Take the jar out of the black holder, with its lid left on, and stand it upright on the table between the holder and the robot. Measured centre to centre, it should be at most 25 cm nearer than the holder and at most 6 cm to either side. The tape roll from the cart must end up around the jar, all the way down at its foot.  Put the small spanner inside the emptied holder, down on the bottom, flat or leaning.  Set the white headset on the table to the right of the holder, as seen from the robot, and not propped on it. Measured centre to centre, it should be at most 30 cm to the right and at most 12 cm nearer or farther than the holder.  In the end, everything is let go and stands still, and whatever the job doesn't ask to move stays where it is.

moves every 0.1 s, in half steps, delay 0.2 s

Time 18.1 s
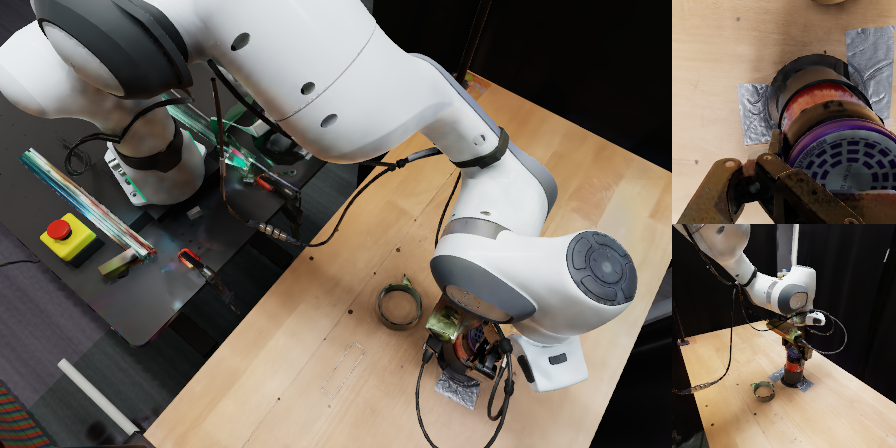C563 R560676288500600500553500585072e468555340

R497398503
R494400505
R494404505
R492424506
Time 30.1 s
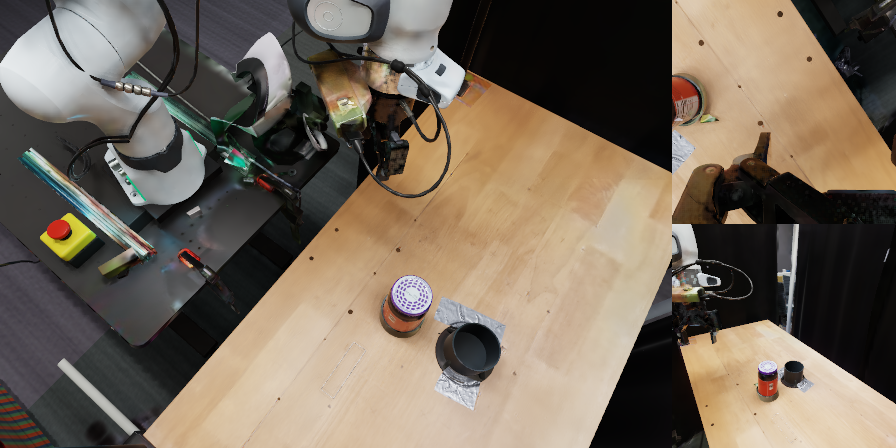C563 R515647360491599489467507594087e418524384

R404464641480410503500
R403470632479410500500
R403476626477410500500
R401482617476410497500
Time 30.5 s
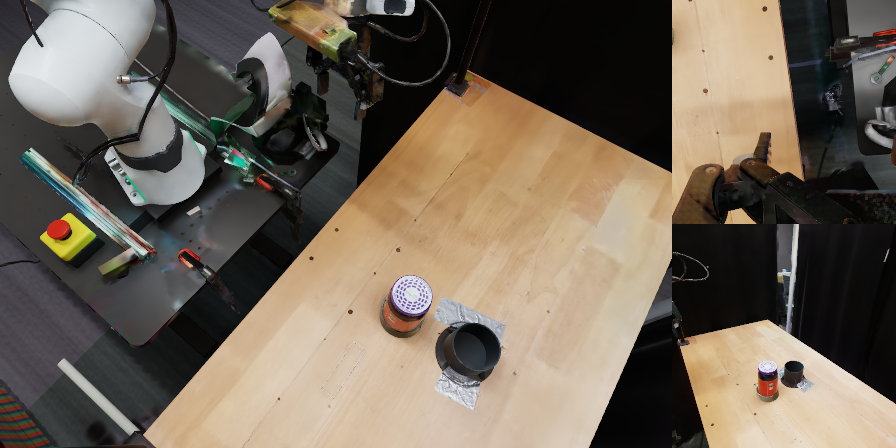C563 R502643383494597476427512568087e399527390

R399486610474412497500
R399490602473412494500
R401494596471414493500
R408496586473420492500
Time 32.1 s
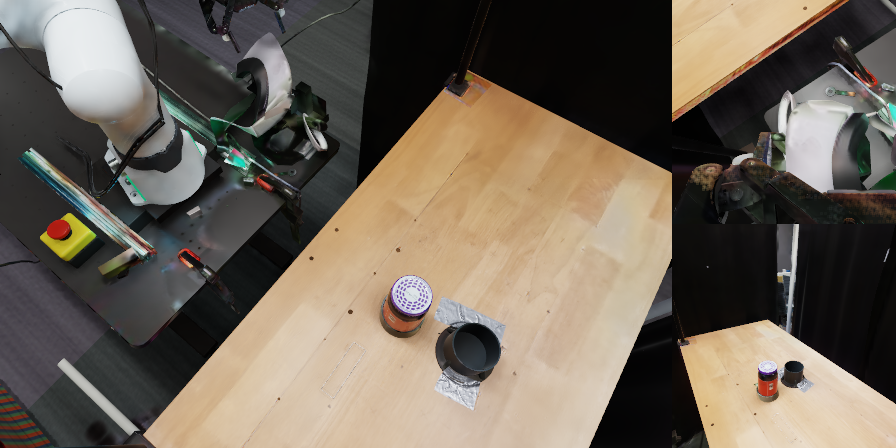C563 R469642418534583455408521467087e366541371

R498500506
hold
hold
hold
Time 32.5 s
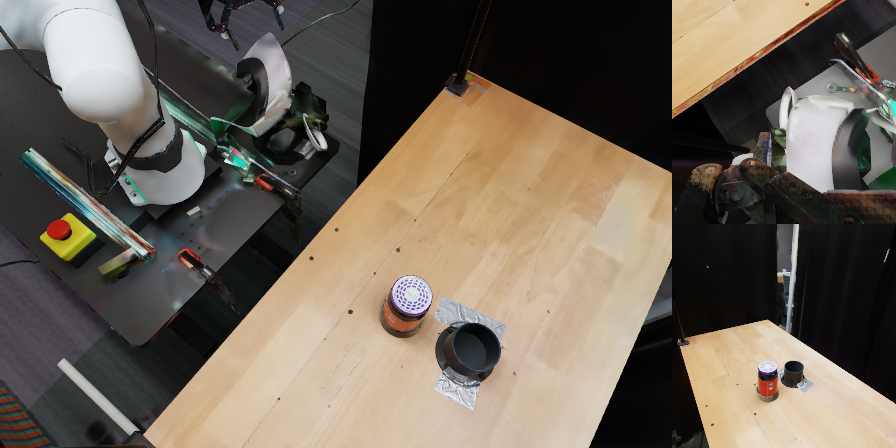C563 R468642419535583457408521467087e365542370

hold
R506524502499500504500
R509546505500500506500
R511566505500502508500
R513578504500504508500
R511576505500504508500
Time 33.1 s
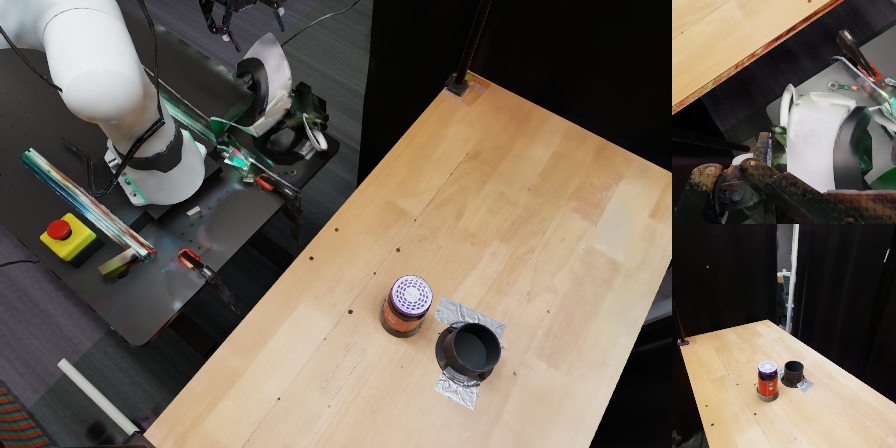C563 R469644419535583457409521465087e366541372

R509570505500504506500
R503558503
R499550502
R498542499
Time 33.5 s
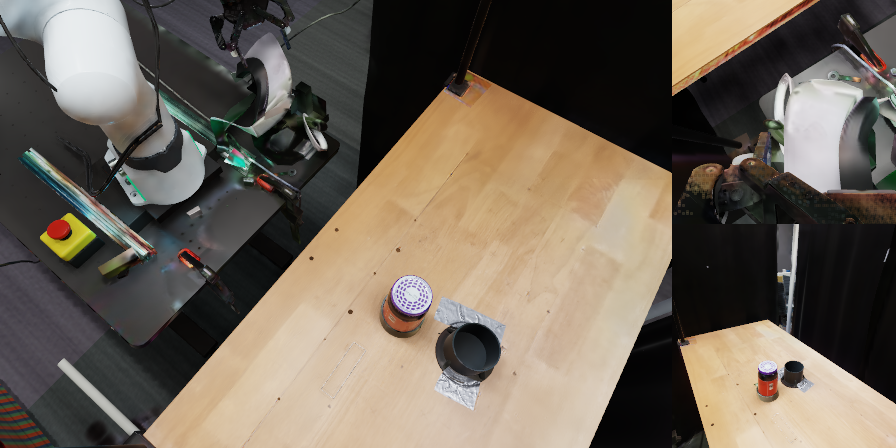C563 R470655419532585458408517466087e373536379

R501536498
R502532499499504496500
R504530499
R506524500500502494500
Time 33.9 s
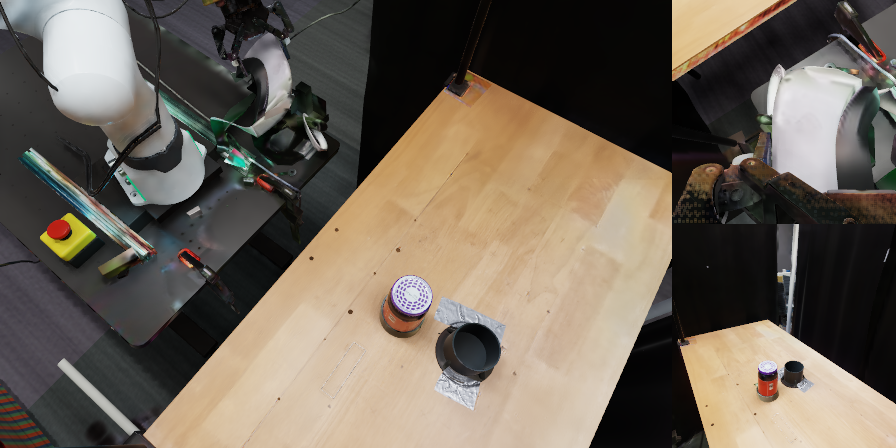C563 R469660419531585458408517466087e376534382

R506518500500502492500
R508514500503502490500
R509510498503502488500
R509510496503502488500
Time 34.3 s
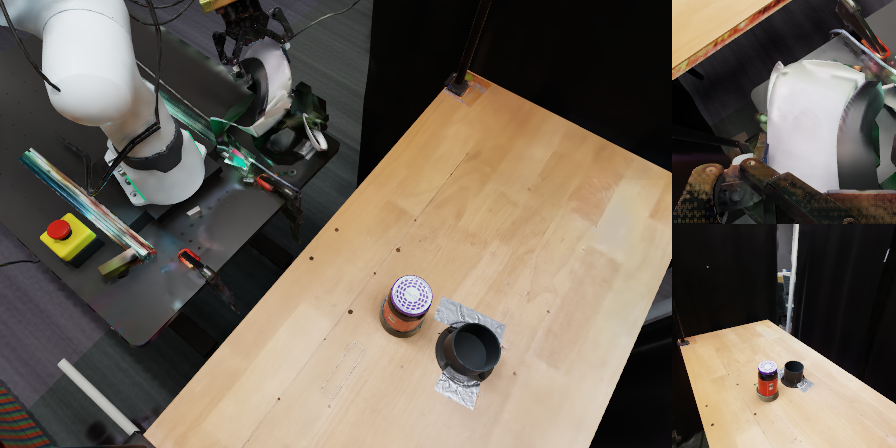C563 R469662420533584458408519466087e378534384

R509508496502502486500
R511506497503502484500
R512504495503502484500
R512504495503502484500
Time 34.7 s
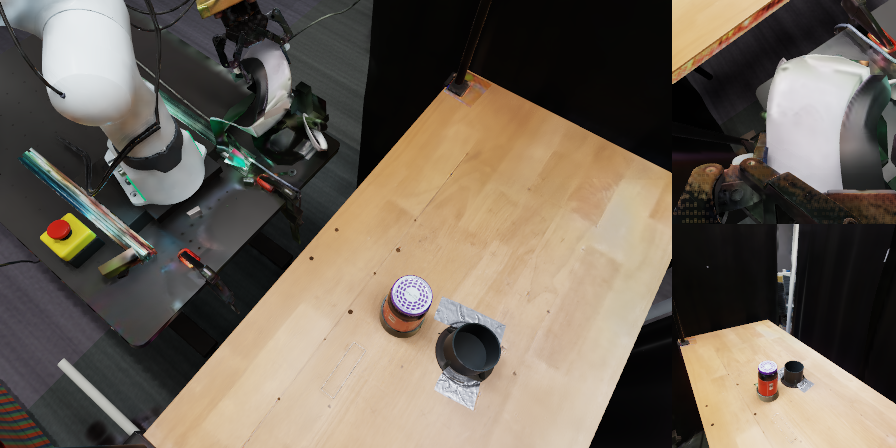C563 R469663420536584460409524467087e377534385

R512504495503502484500
R512502495501500488500
R510502495500500492500
R510500495500502494500
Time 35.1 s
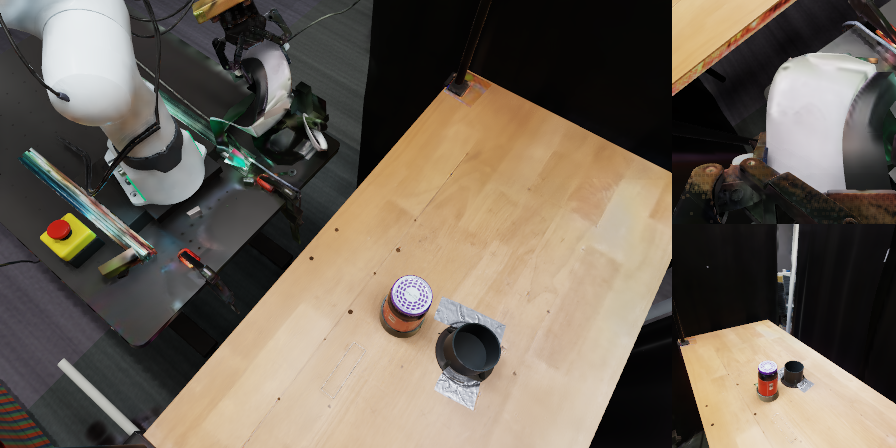C563 R470664421541582461410530468087e375535385

R508500494
R507500496
R507500496
R504500499
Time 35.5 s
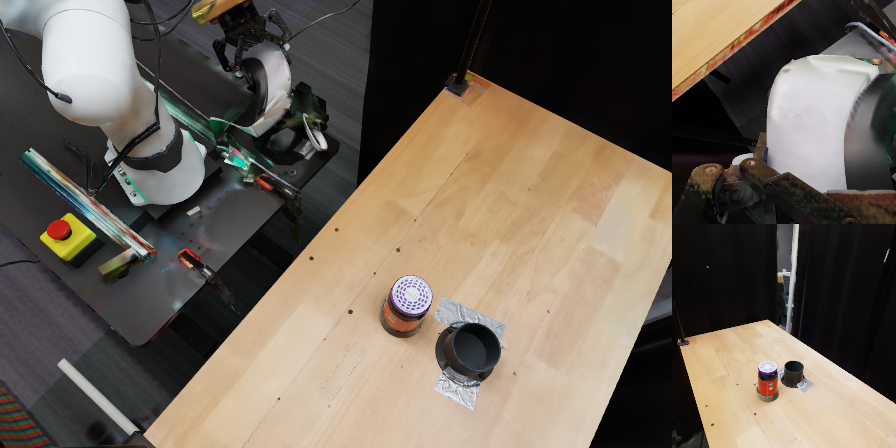C563 R470664420543582461411532468087e374536385

hold
hold
hold
hold
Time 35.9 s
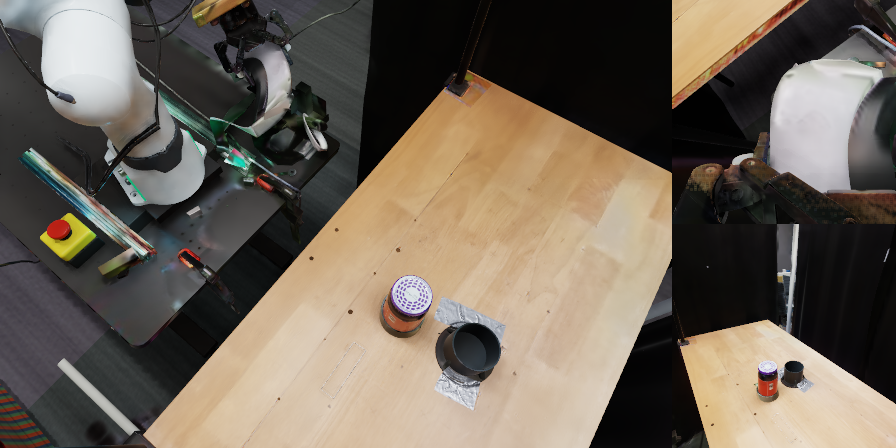C563 R471664420544581461411533469087e374536385

R499502502499500502460
R499502502499500502460
R499502502499500502460
R498502501499500502460
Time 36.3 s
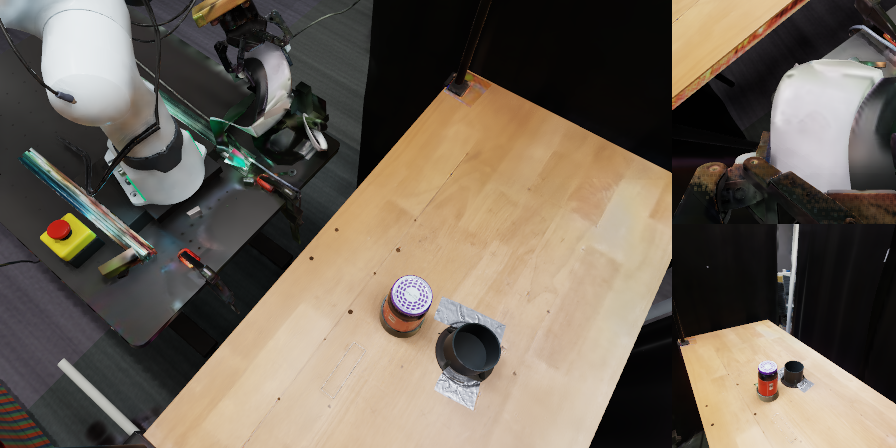C563 R471664420544581461411533468084e374536385

R498492501499500502460
R498484501499500502460
R498470501
R498456501
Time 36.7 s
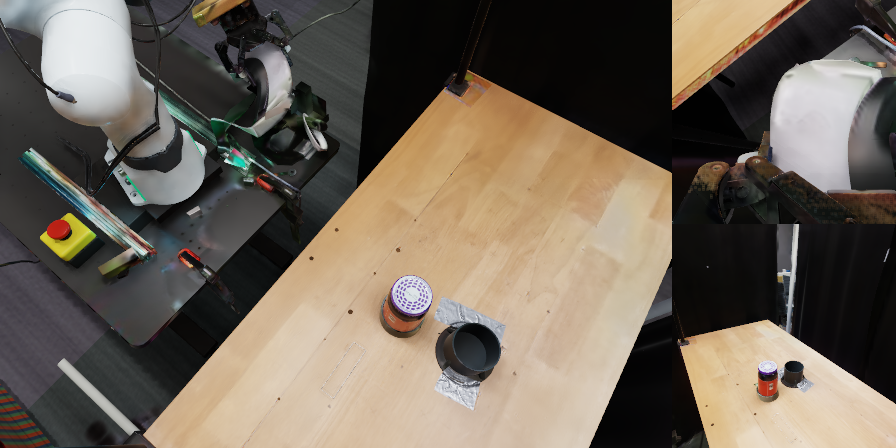C563 R471664420544581461411533468083e374536385

R498436501
R501418504
R511402512
R518392516
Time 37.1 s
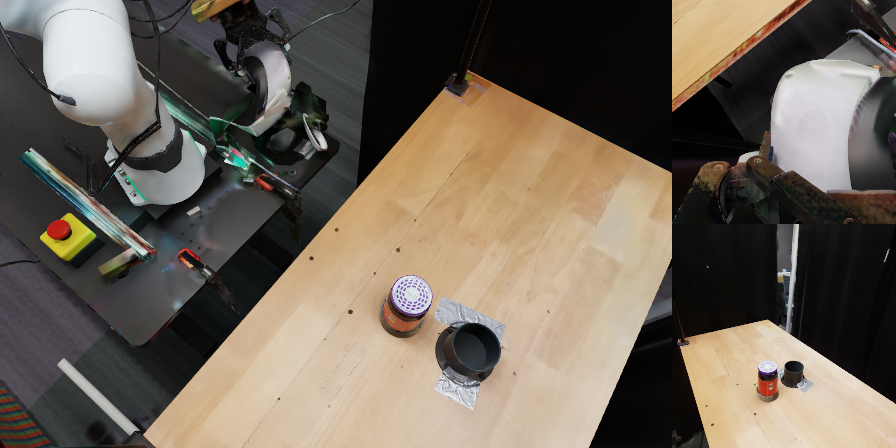C563 R471660419542581460410532469082e373536381

R525394520
R527396521
R522412517
R519424514
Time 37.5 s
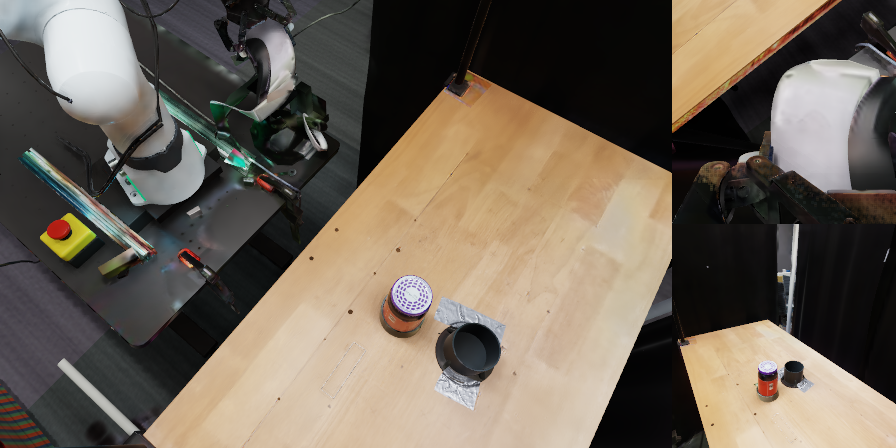C563 R475650421543581460411533469082e369538377

R514442508
R510454503
R506464502
R502466501
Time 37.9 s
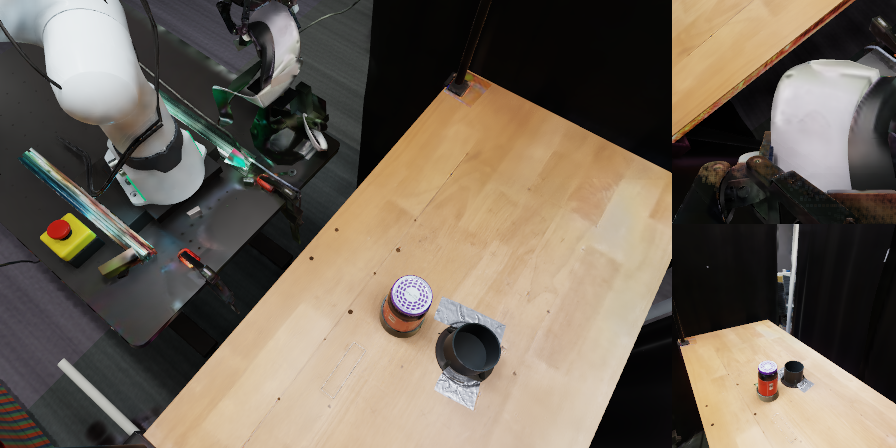C563 R477643423543581461411533469082e368539375

R502468501
R502468501
R503470503
R501478502
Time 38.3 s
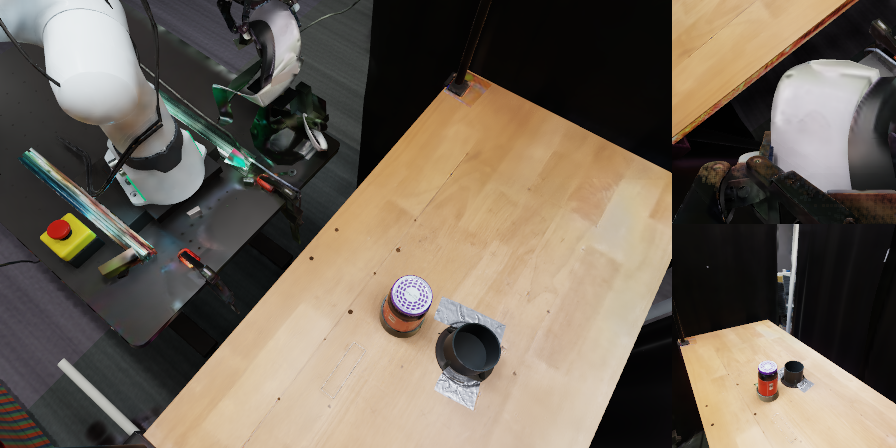C563 R477642422543581461410532469082e368540375

R499488502
hold
R496504499
R496506501
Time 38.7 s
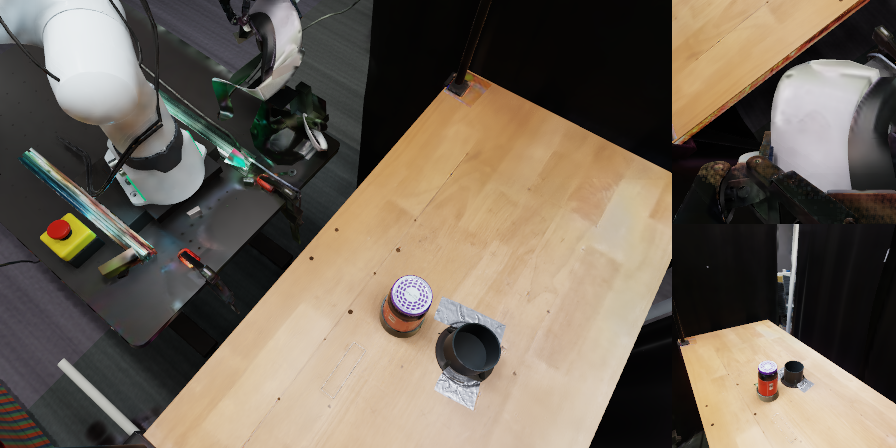C563 R478638423544581461411533468082e366541375

R496506501
R498506499
R498506499
R499506498
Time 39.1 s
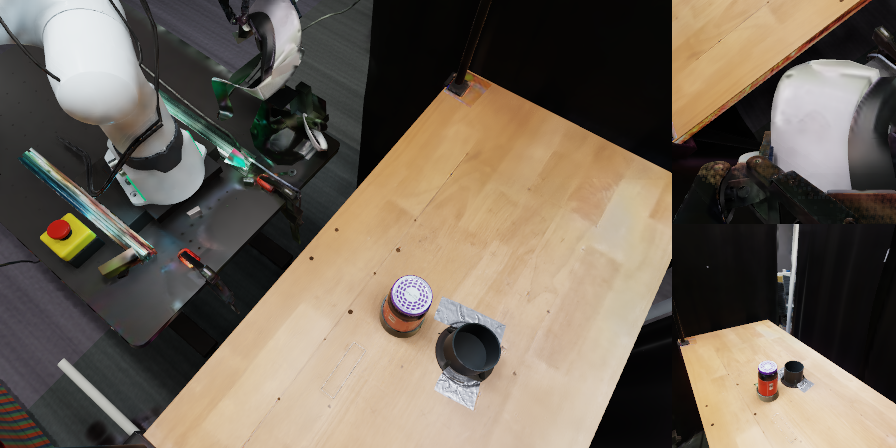C563 R478638423544581461411533468082e366541374

R499506498
R499506498
R498506499
hold
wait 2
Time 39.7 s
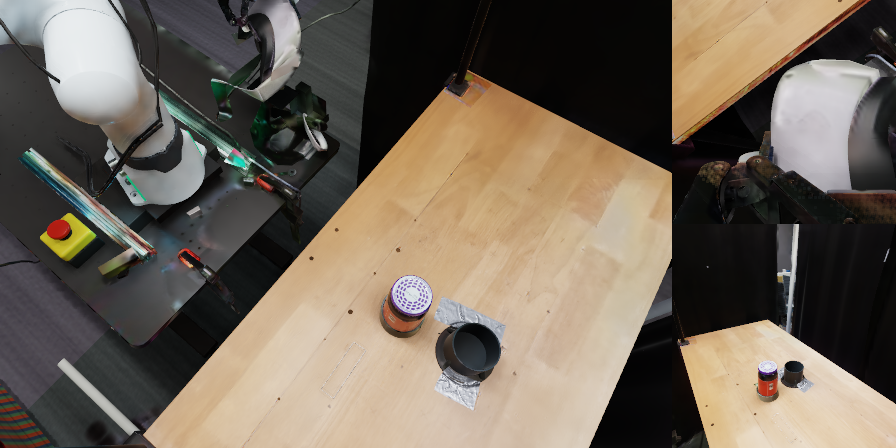C563 R477639422543581460411532468082e366541374

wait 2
R514498496
R526494489
R553488474
R576484460
R602480436499500502490
R618476418499502504490
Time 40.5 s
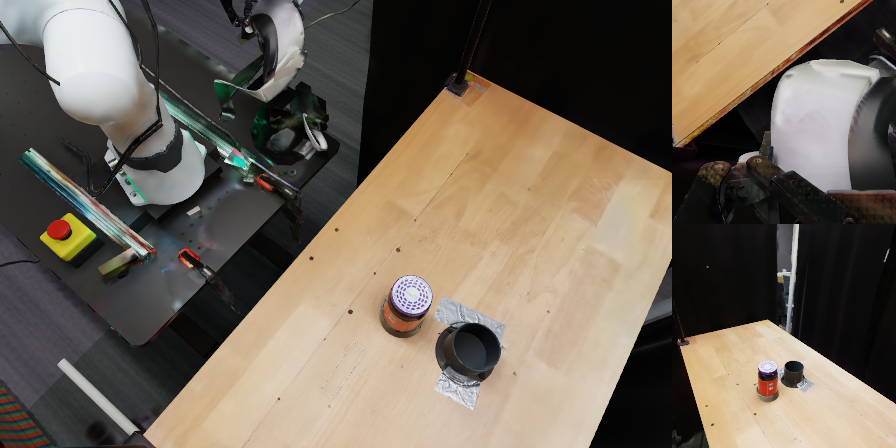C563 R481638421544581461411533469082e367540375

R618478391500508508490
R612480373499512510490
R589484353500518515490
R568486345499522518490
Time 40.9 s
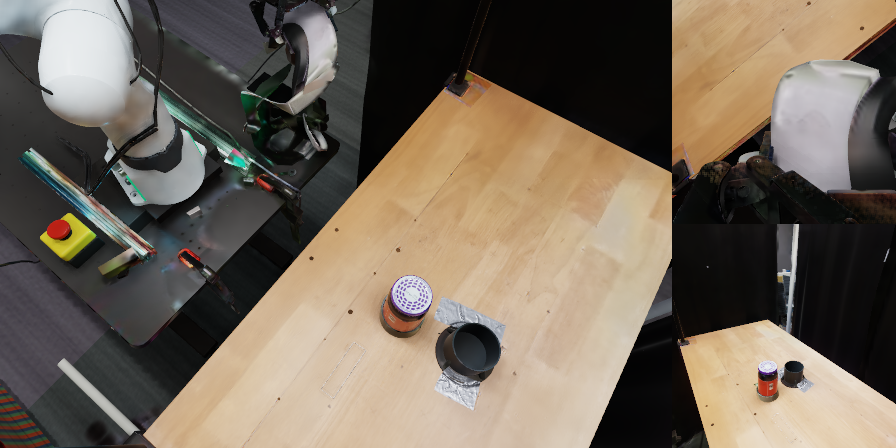C563 R496635407541582459409532473082e371538382

R544488338500528521490
R528490335500530523490
R517492330500532523490
R511492328499532525490
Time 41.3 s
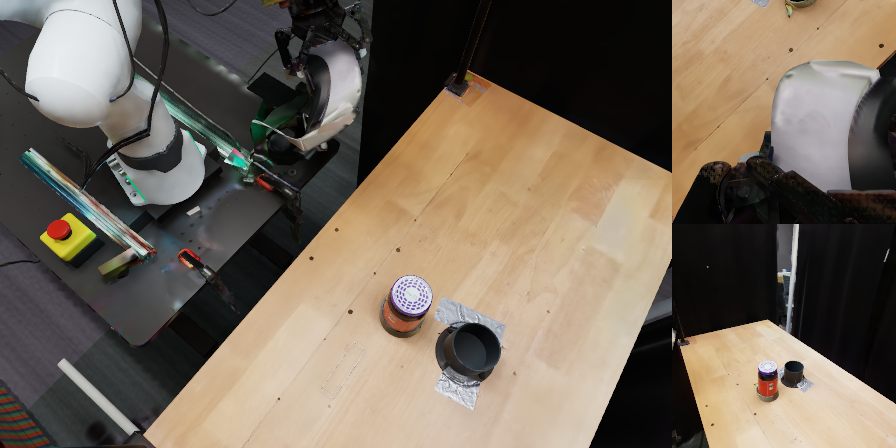C563 R504634382528585455404525486082e378534388

R513492327499532525490
R516494325499532525490
R523498323499530525490
R527502322499528525490
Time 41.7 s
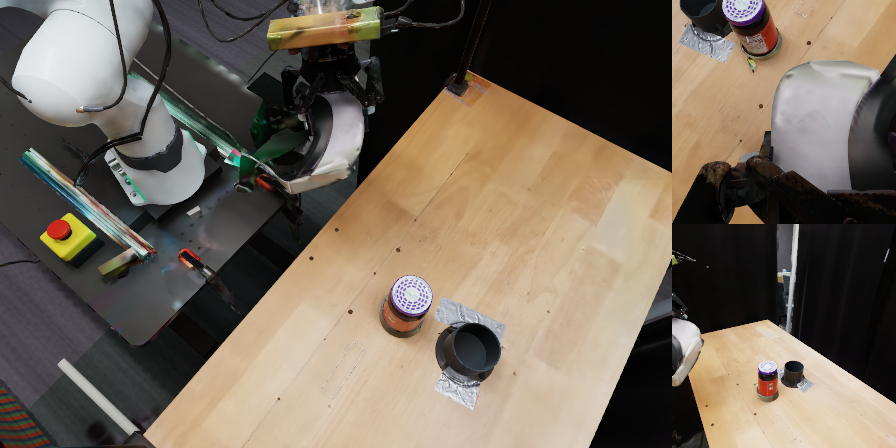C563 R504635356511587452401515504082e388530391

R532506322501526523490
R536510321501526523490
R542514321502524521490
R547516320502522521490
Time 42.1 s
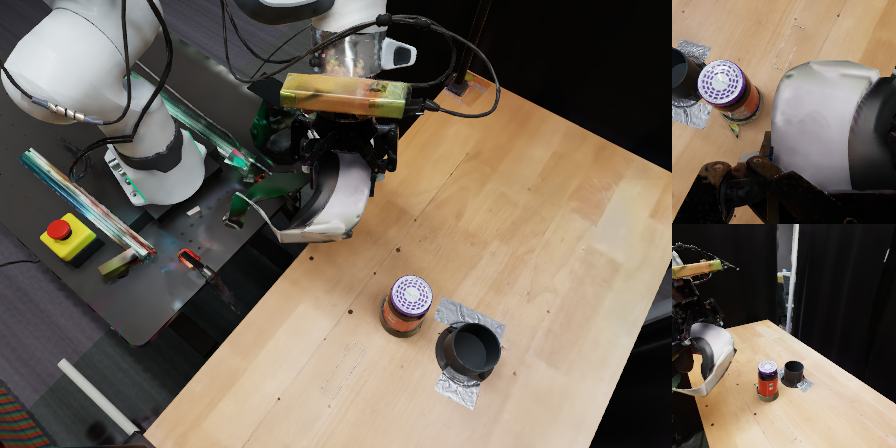C563 R505635329495587451402506520082e404526388

R553518320503518520490
R555520320501516519490
R559522319501514517490
R561524320502512515490
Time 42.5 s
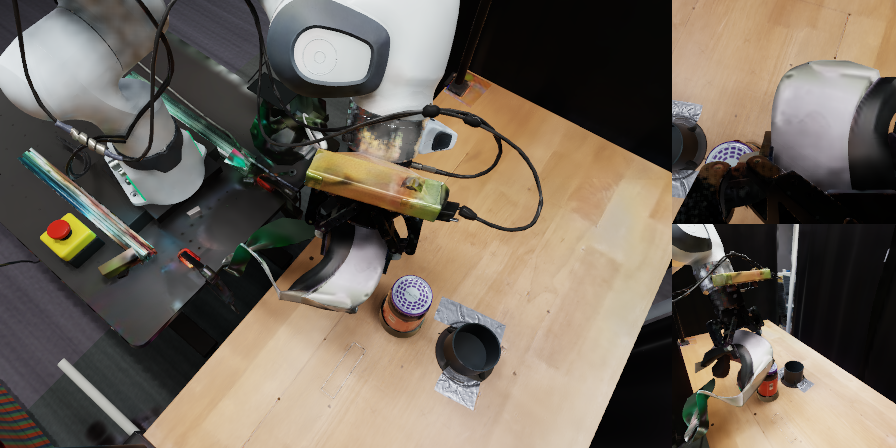C563 R509638303483587453406499533082e423524376

R565526321502510513490
R567528322502510513490
R570534325502508513490
R572540327501508511490
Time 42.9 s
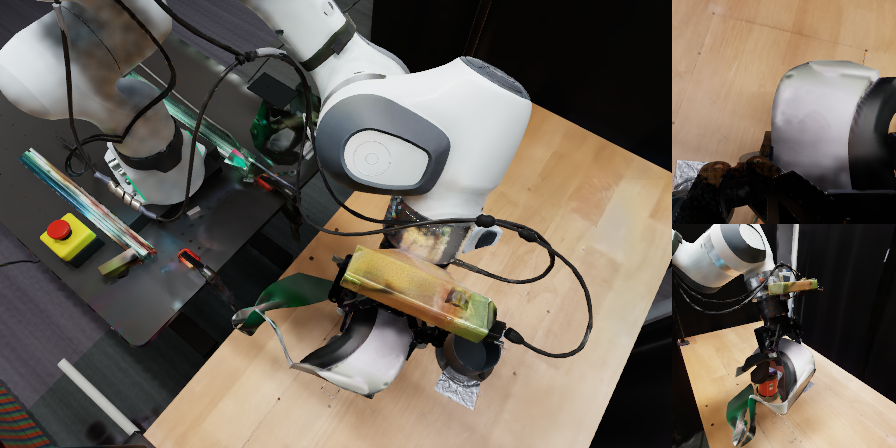C563 R515642277475586455409494540082e440530361

R572560346501506511490
R570576362502504509490
R565598394504502509490
R559610419504502507490
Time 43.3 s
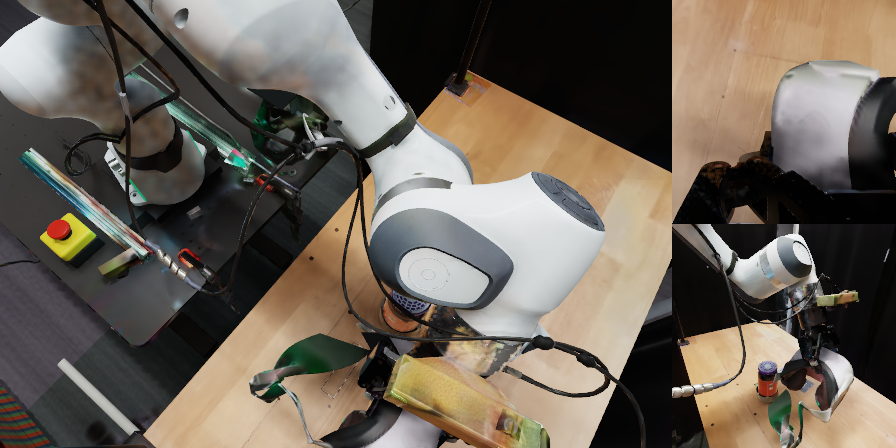C563 R523650251469584456411491546082e456543345

R551614446502500507490
R546612464
R541602474
R541594483
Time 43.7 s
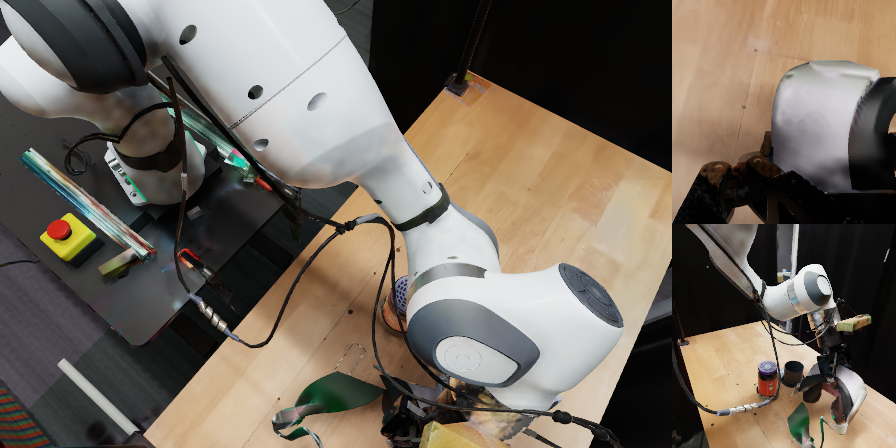C563 R529668243466584458412487546081e466557336

R534574485
R529556488
R520538487
R518528489
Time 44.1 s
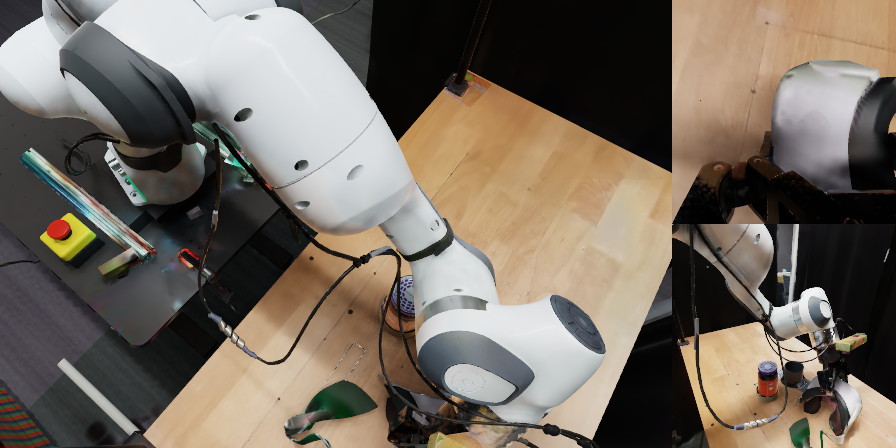C563 R531681242465584458412486546081e471566332

R515514490
R513506491
R512502493
R512502495
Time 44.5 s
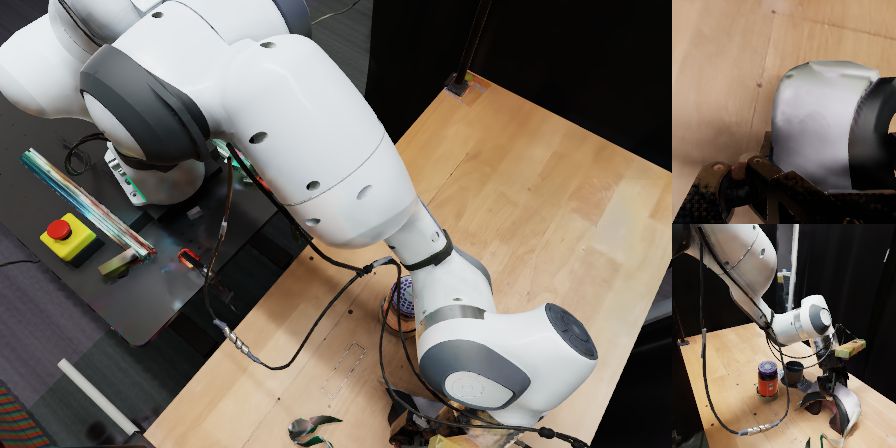C563 R532686241465584458412486546081e473570331

R509502496
R509502496
R509502496
R507502498
R504502499
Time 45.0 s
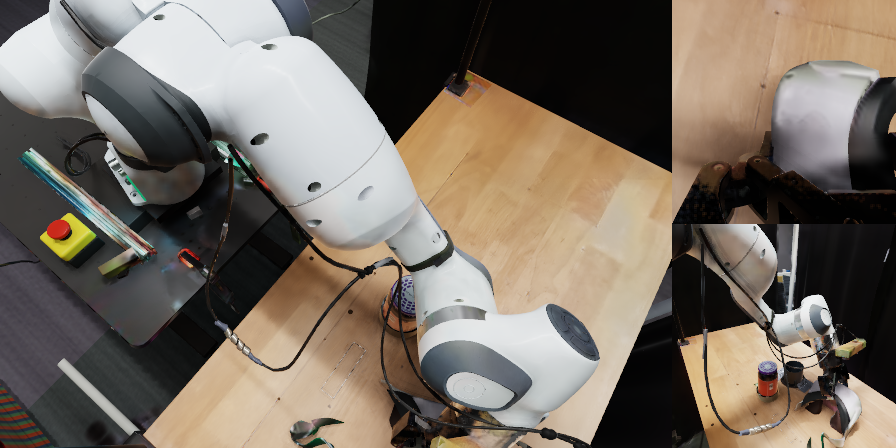C563 R533686241465583457412487546081e473571331

hold
hold
hold
hold
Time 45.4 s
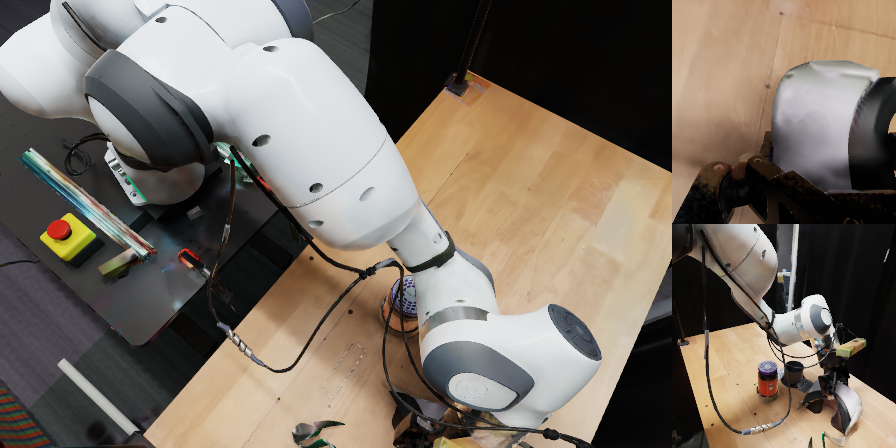C563 R534686240466583457412487546081e473571331

R499502502502500499514
R499502502502500499506
R499502502502500499506
hold
R497506503
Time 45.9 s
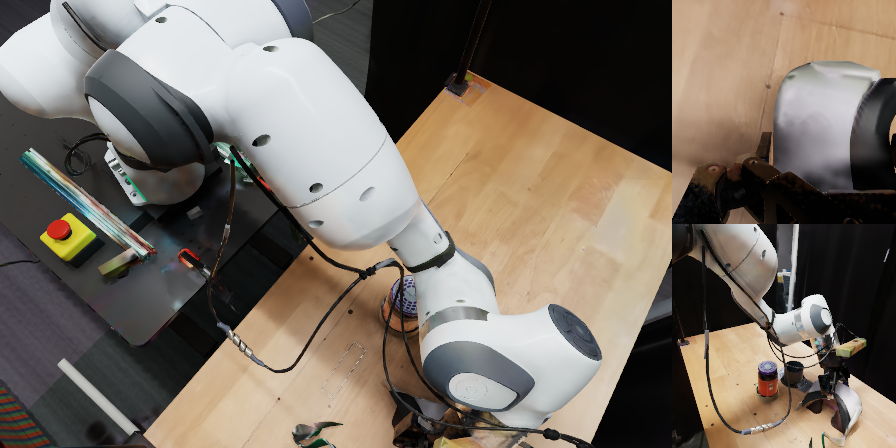C563 R534685240466583457412488546086e473571331

R496506505
R504486514
R512466524
R522442538
R528420548
R511394562
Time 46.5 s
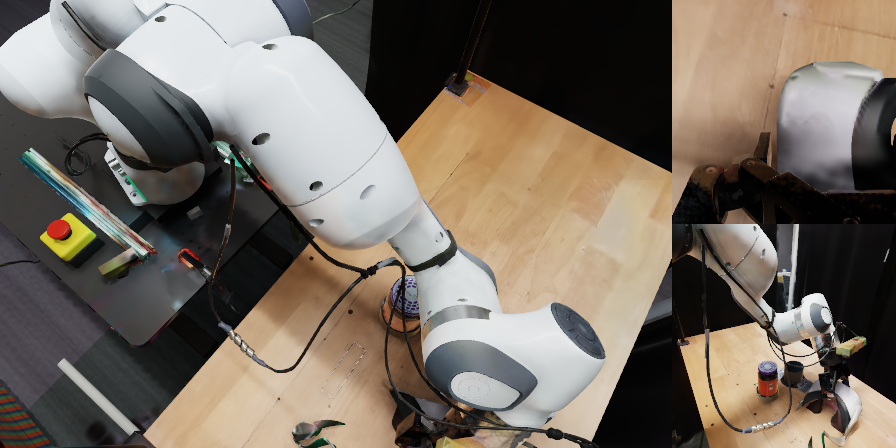C563 R535684240467584457412488546087e473570331

R491380572
R451372596503506503500
R416368621505510504500
R397390657506520500492
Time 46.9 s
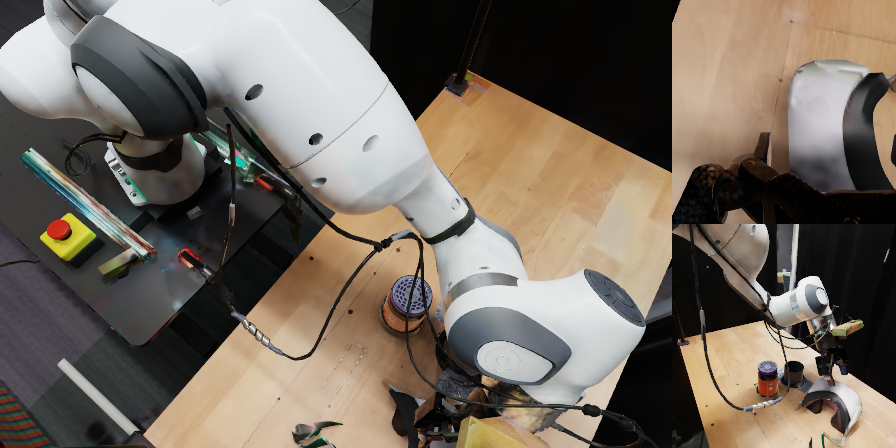C563 R540671246468584456411490545087e471563336

R389412686506528495492
R394448711505536491486
R400476721505542489493
R404494722503546488486
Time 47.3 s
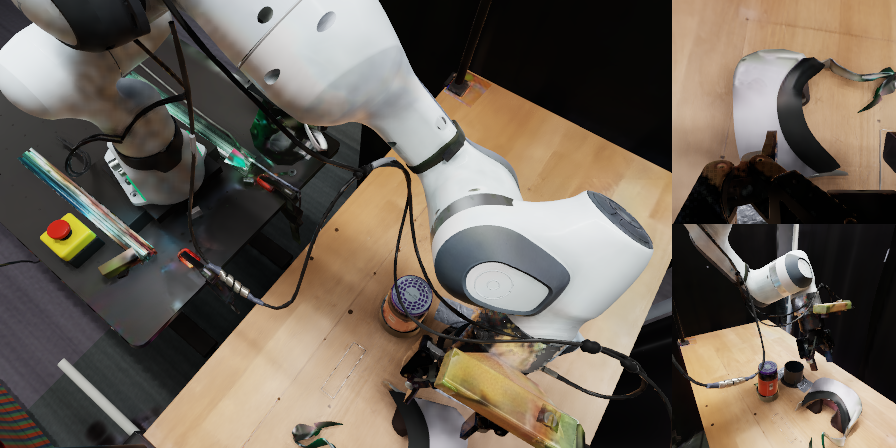C563 R533656263467586461415491552078e462547345

R407502717503548488493
R411504711501548488486
R412502708501548488493
R415500704501548488486
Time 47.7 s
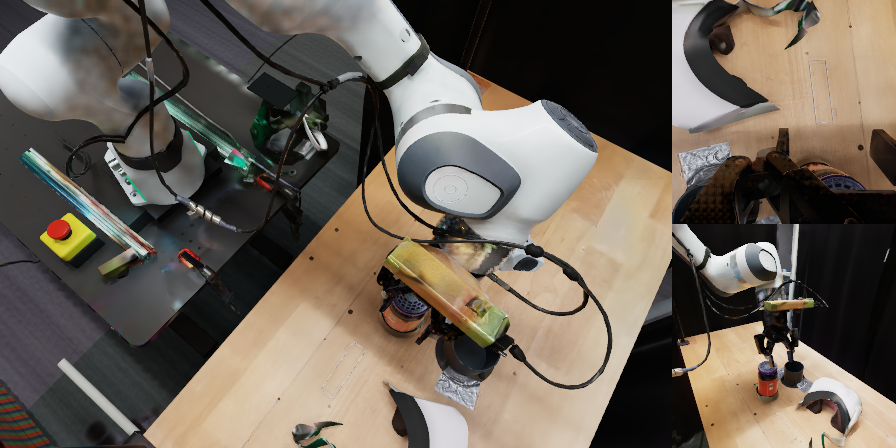C563 R524656294465589471428495569063e453536356

R418500701500546485493
R421500698500546485486
R422500696499546483492
R422502694499548483486
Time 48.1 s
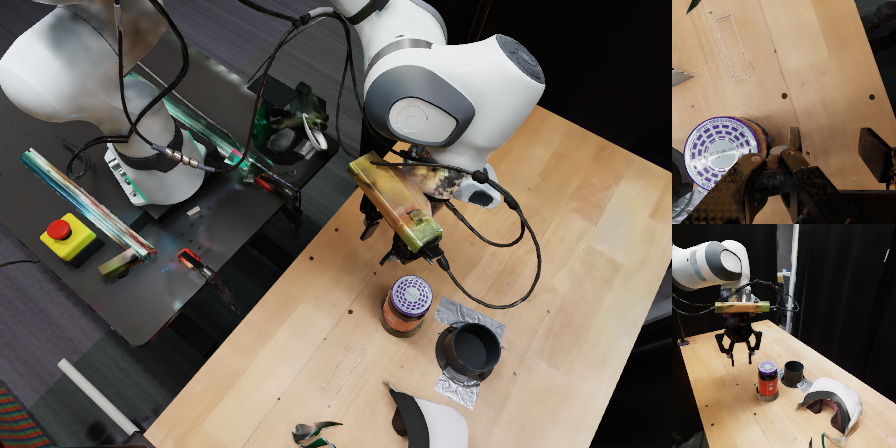C563 R516658325465592482446496584047e444530366

R421504690499548483493
R415514683499546483488
R409524675499544483494
R393546658498538487490
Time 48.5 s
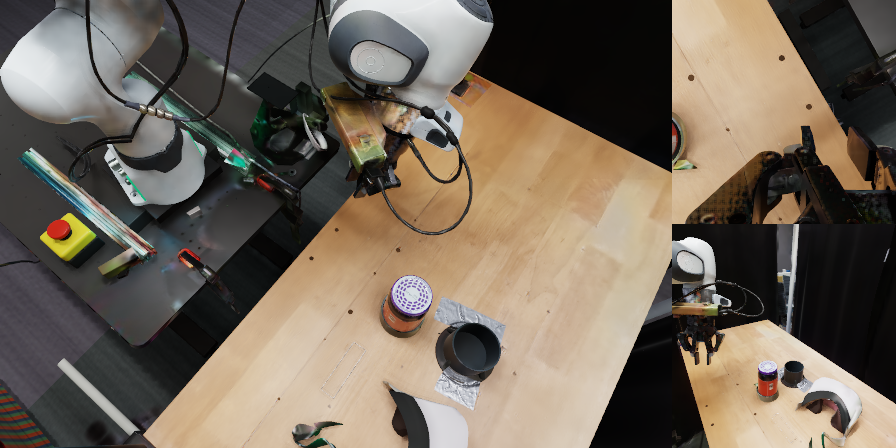C563 R509659355469595491466498594032e434526375

R380566640497532489500
R373582605496524491500
R374592575495518494500
R391578543495512496500
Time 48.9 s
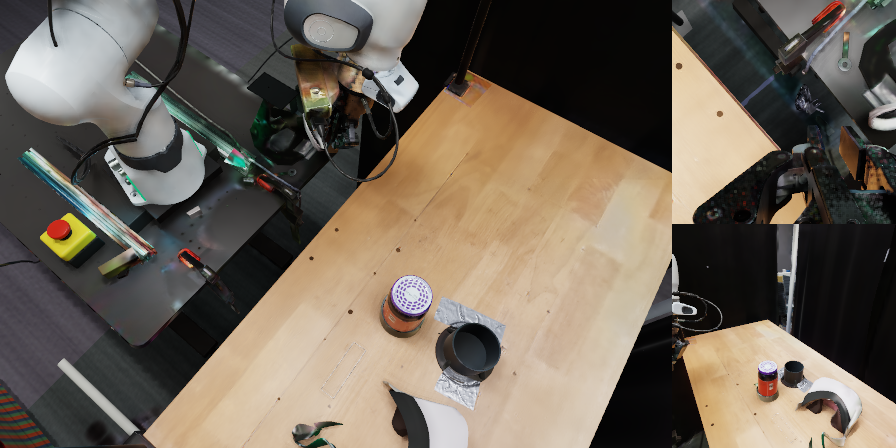C563 R497667381474596498482498598021e426524382

R412564524495508496500
R445538511496506499500
R465520506498506499500
R480510505
